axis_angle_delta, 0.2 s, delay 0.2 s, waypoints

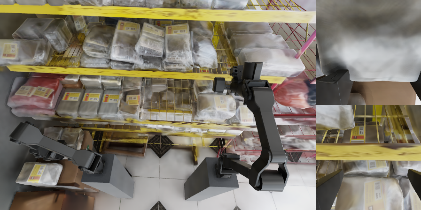R 326 -311 294, 79 -1 -62, -1 -100 0, 86. L 100 592 -187, 20 -1 -98, 2 -100 1, 57. Camera -191 0 867, 56 2 -83, 3 -100 0

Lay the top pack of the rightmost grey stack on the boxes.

right position: 0.0 0.0 0.0; rotation: -0.09 -0.54 -0.84 0.1
left position: 0.0 -0.2 -0.5; rotation: -0.54 0.69 -0.48 0.5; gripper: 8.6
